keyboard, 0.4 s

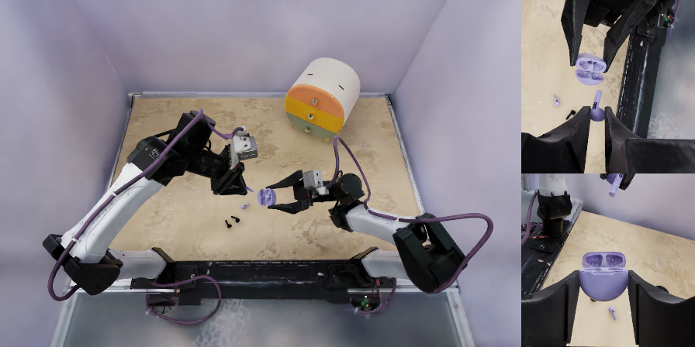R 36 726 330, -98 -13 -13, -9 -24 97, 49. L -39 645 320, 80 59 2, 17 -21 -96, 16. Camera 951, 1 87 49, 100 -1 0

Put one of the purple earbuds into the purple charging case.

R> x42 L> d28 f14 s26 i7 q12 j14 x7
